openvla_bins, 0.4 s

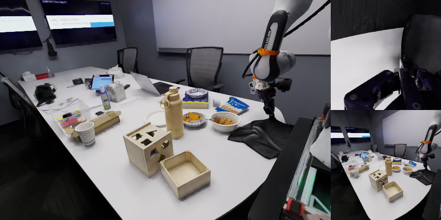R 553 37 833, 35 91 21, -62 40 -67, 9. Camera 495, -10 -90 -43

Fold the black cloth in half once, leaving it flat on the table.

114 96 101 125 137 127 0
